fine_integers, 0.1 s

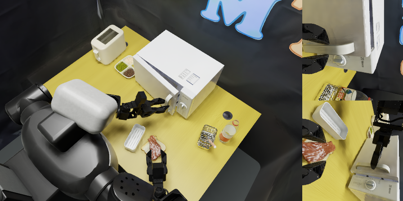R 279 -118 99, 65 62 -43, 69 -72 0, 44. L 501 2 154, 85 -40 -34, -43 -90 0, 24. Camera 16 -332 1194, 37 34 -86, 67 -74 -1
27850,-11807,9851,-21967,-8876,-13807,4391,50101,214,15393,23246,-5181,16304,2392

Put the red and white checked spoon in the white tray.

27833,-11797,9840,-21974,-8897,-13793,4412,51079,142,15397,23482,-4994,16450,0
